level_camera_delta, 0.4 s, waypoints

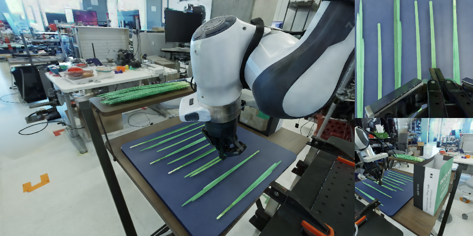R 145 317 397, 27 93 26, 63 3 -78, 5. Camera 361, 2 46 89, 100 -4 0

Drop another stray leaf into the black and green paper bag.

R554333565507552528495
